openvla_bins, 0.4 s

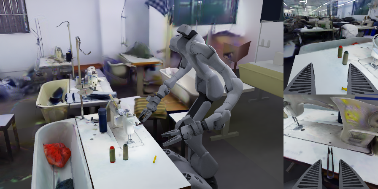R 1 215 2174, -61 77 -21, -60 -27 75, 48. L 137 275 1517, -93 36 13, 0 -34 94, 97. Camera 992, 0 -94 -34

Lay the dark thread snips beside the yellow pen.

109 147 121 128 128 128 105 128 128 128 128 128 128 207
